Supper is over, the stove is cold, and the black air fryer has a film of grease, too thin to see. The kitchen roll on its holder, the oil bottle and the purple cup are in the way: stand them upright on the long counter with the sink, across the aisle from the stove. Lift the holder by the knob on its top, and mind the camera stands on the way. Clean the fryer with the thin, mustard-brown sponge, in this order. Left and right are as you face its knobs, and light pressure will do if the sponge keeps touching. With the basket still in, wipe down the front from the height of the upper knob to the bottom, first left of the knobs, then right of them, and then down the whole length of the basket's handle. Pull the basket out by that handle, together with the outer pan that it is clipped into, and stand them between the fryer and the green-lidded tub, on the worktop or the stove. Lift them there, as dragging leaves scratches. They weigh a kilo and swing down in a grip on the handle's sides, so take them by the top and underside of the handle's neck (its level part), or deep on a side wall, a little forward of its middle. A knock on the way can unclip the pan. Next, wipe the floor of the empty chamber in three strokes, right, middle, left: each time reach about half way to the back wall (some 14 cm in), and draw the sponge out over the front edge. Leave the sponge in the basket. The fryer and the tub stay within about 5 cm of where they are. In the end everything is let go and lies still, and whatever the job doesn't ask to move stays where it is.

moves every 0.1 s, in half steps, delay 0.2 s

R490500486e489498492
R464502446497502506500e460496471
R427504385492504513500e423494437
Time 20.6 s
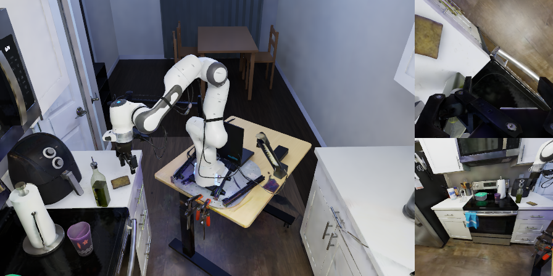C534 R406743534501600491569493428088e503641602

R391510317489506520500e390498390
R370518257490506527500e374508338
R399522308495506519500e399512359
R400528284494504525500e411528330
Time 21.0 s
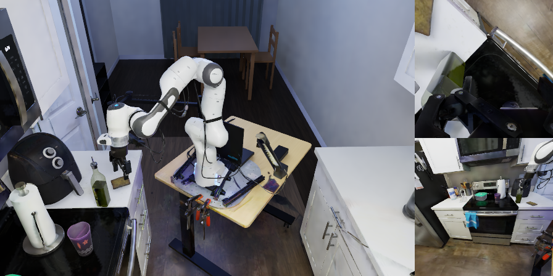C534 R398742519492599486569495428088e496641595

R410522263491502531500e436544318
R424510239488500539500e459556309
R447504297491500529500e477548351
R465500312491498529500e495550362
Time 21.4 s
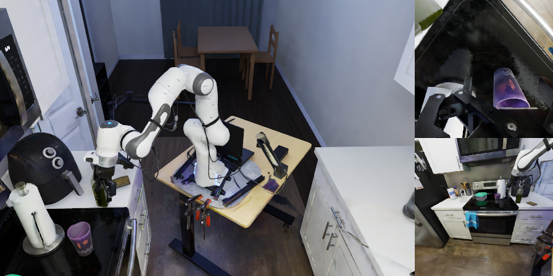C534 R386745488479596481569501428088e484644575

R473496366492498523500e504542397
R472492419496500515500e504528436
R478492458496502510500
R480492483497504504500
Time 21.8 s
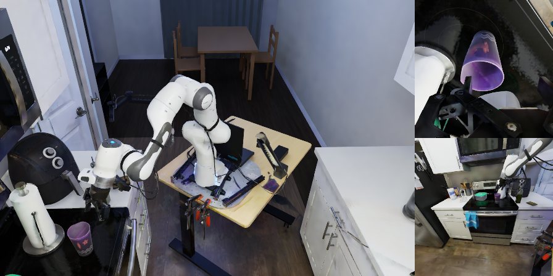C534 R383747461467592477571508430088e482649557

R485490494
R490492496
R493494495
R497498493
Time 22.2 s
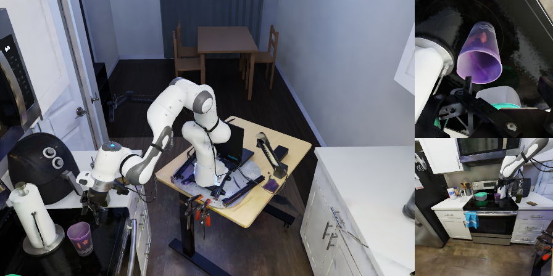C534 R381746458465591477571509430088e482651553

R499500494
R501502496
hold
hold
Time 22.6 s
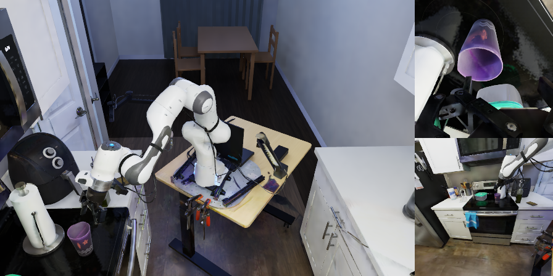C534 R380745457465590476570509429088e482651553

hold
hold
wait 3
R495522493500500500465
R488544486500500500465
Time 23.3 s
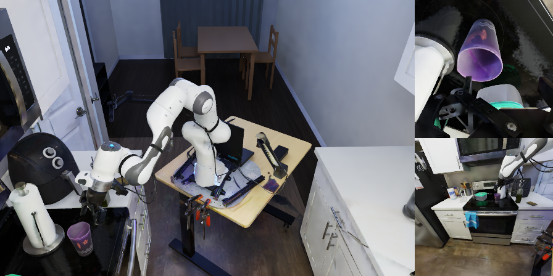C534 R380746457464590476570509429088e482651553

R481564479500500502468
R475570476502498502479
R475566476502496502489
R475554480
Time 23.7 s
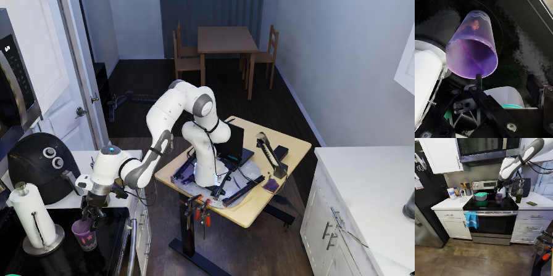C534 R380751456465590476568508427059e482653549

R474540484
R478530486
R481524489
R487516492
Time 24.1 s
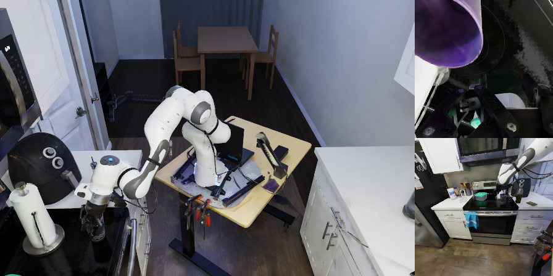C534 R378758454464590477568509427053e480657544

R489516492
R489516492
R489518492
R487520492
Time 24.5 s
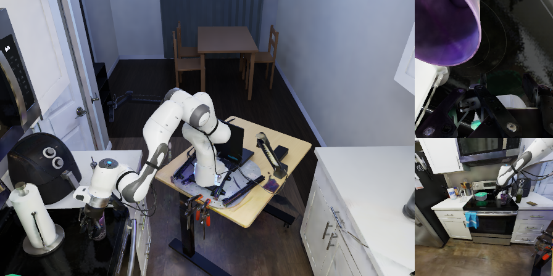C534 R376761453464590478568509427053e479659542

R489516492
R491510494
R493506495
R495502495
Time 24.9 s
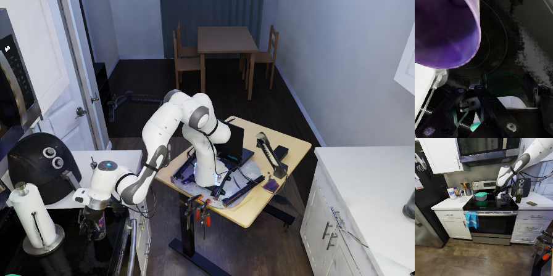C534 R375764452464590478568509427053e478661540

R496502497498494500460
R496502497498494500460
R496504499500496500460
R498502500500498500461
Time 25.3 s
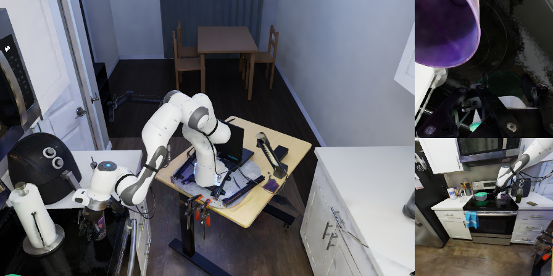C534 R375764452464590477569509428044e477661540

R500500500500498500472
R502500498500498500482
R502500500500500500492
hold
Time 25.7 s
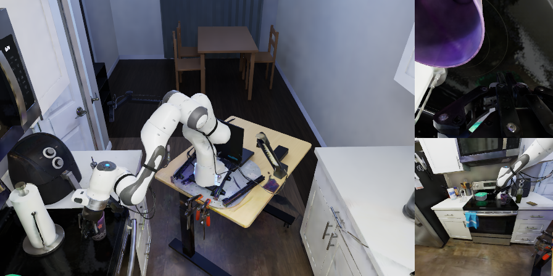C534 R374764452464590476570509429004e476661540

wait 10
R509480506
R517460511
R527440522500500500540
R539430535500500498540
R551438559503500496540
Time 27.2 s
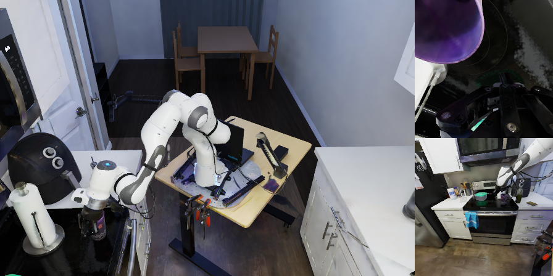C534 R374762451463590475570509429002e477660541

R559450578505500497540
R563464591507500495540
R566472595505500495540
R565478591505498495540
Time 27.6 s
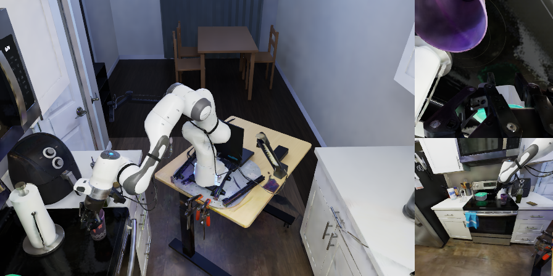C534 R377753456462589474569509428038e481654548

R560480582503498496535
R554482571503498496526
R543488551502498498516
R538490542500498498506
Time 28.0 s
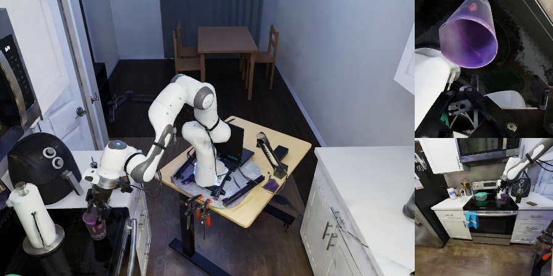C534 R383749466463590476569509428077e483648559

R533492536
R529492533
R526490530
R522490530
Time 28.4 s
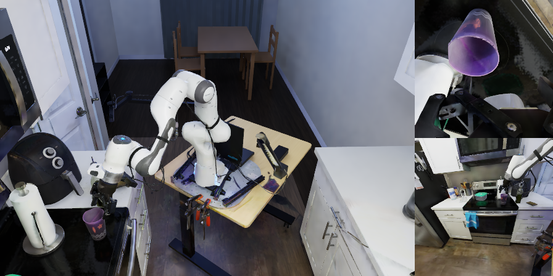C534 R386748471464590476569509428088e484646565

R522490528
R520490527
R520492525
R517494521
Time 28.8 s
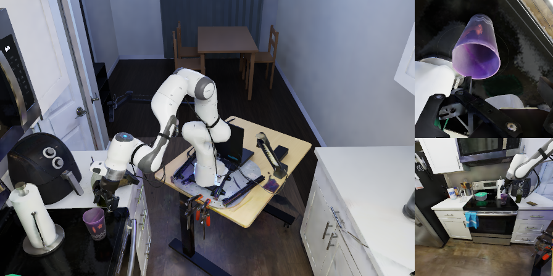C534 R388747474464590476569508428088e484644570

R514496516
R510496512
R509498509
R509498509
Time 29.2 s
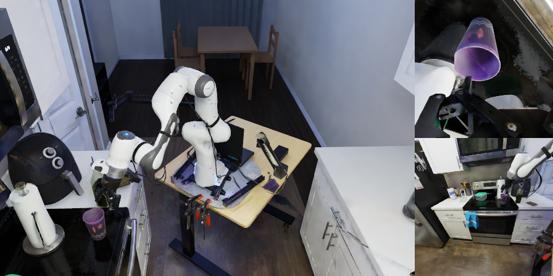C534 R390746476464590475569508428088e484644573

R509498509
R509498509
R505496507
R503498505
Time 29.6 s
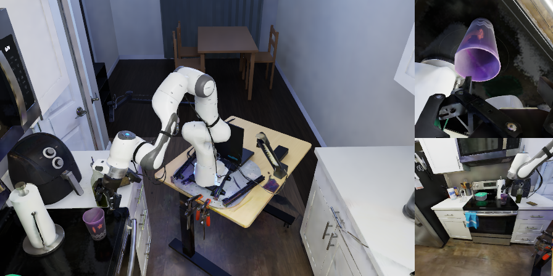C534 R390746476464590476570508429088e484643573

hold
hold
hold
hold
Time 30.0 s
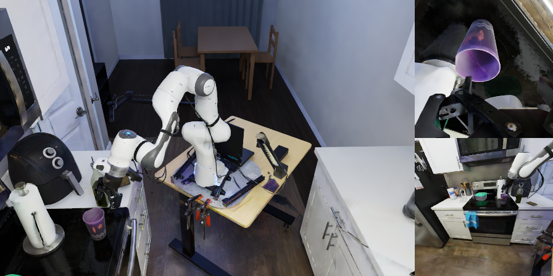C534 R391746477464590475570508429088e484643575

hold
hold
hold
R489520490502500500465
R480542483502500500465
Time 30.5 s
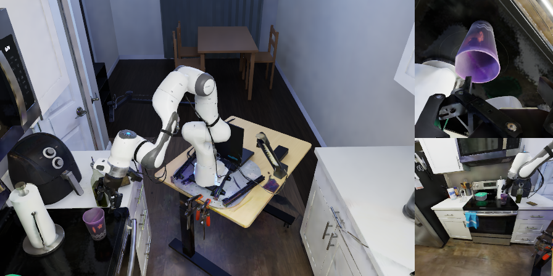C534 R391746477464590476570508429088e484643575

R471562477500500500468
R464570470500500502479
R461566467499498504489
R460556469
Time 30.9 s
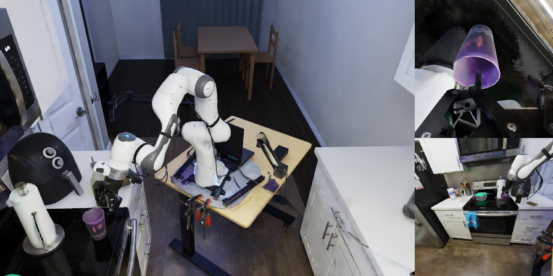C534 R391750477466591476569507428059e484644571

R462546472
R463536476
R465530480
R470520485
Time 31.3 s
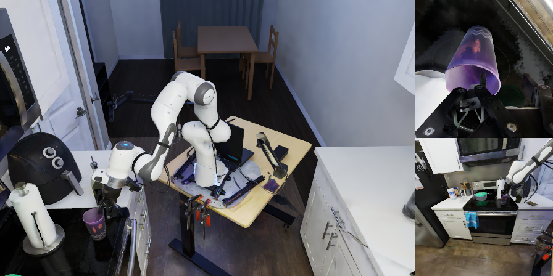C534 R389758475466591477569508428053e484647562

R472520485
R472520485
R472522483
R472524485
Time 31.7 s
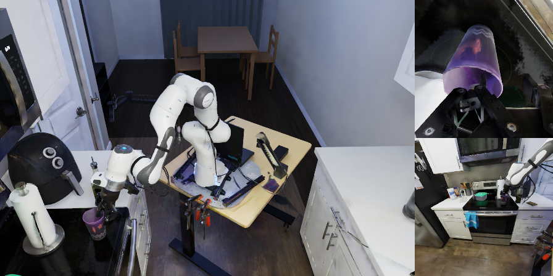C534 R387761474465591477569509428053e483648559

R474522486
R478516488
R480512489
R481510489
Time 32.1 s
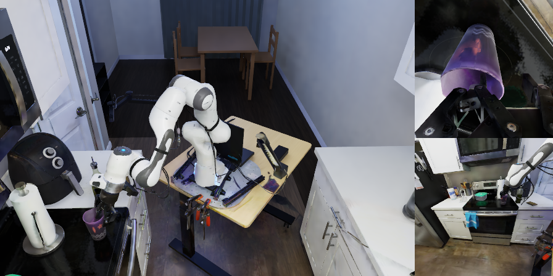C534 R386763473465591477569509429053e483649557

R481508489497498504460
R481508491497498504460
R483508493498500502460
R486508496500500502461
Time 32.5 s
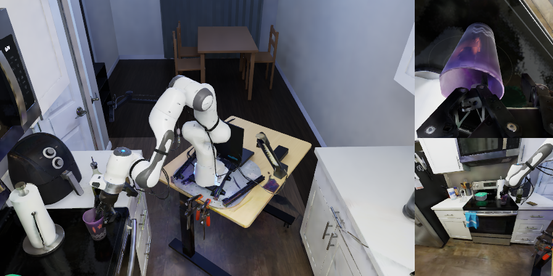C534 R385763472465591477570509429044e482650556

R492504497500500502472
R498500498500500500482
R502498498500500500493
R504498501500500498494
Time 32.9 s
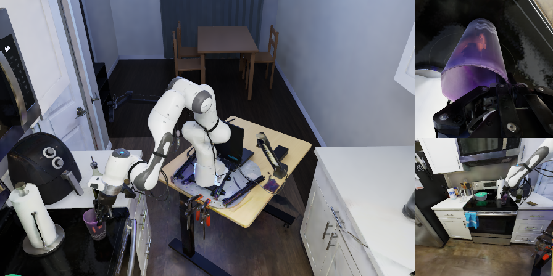C534 R383764472464590477570509429007e482651554

R504498503500500500494
R504498503500500500494
R504498503
R504498503
R504498503
R504498503
R504498503
R504498503
R504498503
R504498503
R504498503
R504498503
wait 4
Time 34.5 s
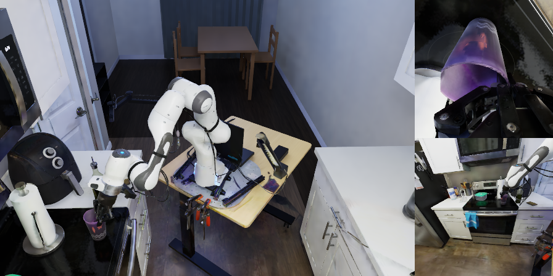C534 R383764471464590476570509429006e482651554

hold
R500476500
R500452500
R506428501500500498495
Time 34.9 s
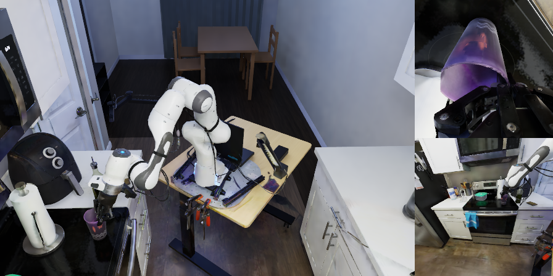C534 R384764472464590476570509429006e482650555

R516412502501498496495
R541398507501490496495
R563392512501484496495
R590386518499478496495
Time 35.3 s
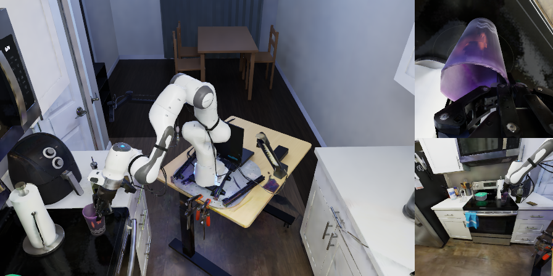C534 R384755472463590476571510430006e483647561

R609384525499474496495
R623382531499472496495
R629380532499470496495
R632382533499466496495
